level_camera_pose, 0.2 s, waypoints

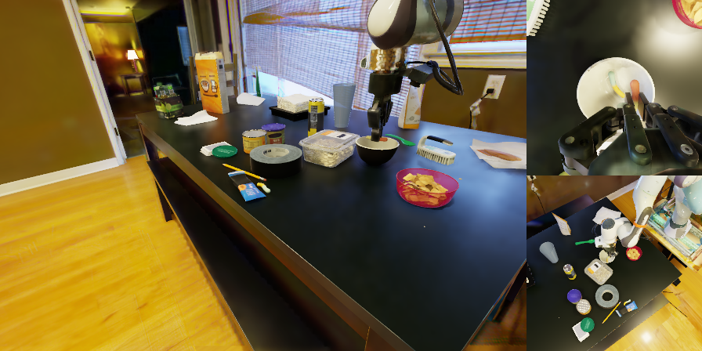R 299 234 673, 0 100 -1, -64 -1 -77, 12. Camera 324, -3 45 89, 100 6 0
R575558418500600499436499423012

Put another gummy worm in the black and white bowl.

R577563423500600500436500423000
